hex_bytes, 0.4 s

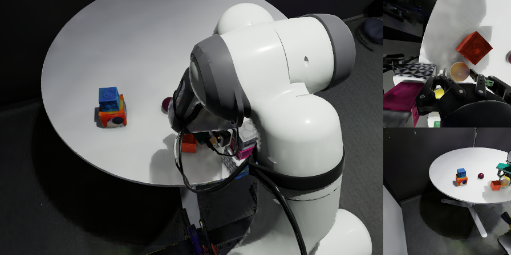R 64 991 599, 0 100 -1, -55 0 83, 74. Camera 1025, 0 84 54, 100 0 0

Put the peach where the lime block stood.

8067F57F78058117E3410
